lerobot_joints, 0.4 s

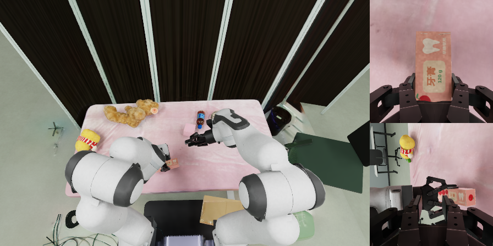R joints 15 -8 -7 -146 70 116 -89, 407 -17 248, -5 85 -53, 5 -53 -85, 30. L joints -27 -4 7 -162 -65 159 71, 344 112 80, 7 -38 -92, -96 -27 4, 44. Camera -116 16 1197, 57 0 -82, 3 -100 2
{"right_j1.pos": 14.6, "right_j2.pos": -8.0, "right_j3.pos": -7.4, "right_j4.pos": -146.2, "right_j5.pos": 69.5, "right_j6.pos": 116.4, "right_j7.pos": -88.7, "right_grip.pos": 35, "left_j1.pos": -26.7, "left_j2.pos": -3.6, "left_j3.pos": 6.6, "left_j4.pos": -162.4, "left_j5.pos": -65.2, "left_j6.pos": 158.9, "left_j7.pos": 70.7, "left_grip.pos": 51}

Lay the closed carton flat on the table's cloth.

{"right_j1.pos": 14.3, "right_j2.pos": -11.3, "right_j3.pos": -7.4, "right_j4.pos": -147.6, "right_j5.pos": 66.2, "right_j6.pos": 116.9, "right_j7.pos": -84.8, "right_grip.pos": 35, "left_j1.pos": -28.6, "left_j2.pos": 3.7, "left_j3.pos": 4.2, "left_j4.pos": -161.1, "left_j5.pos": -71.8, "left_j6.pos": 166.3, "left_j7.pos": 71.7, "left_grip.pos": 4}
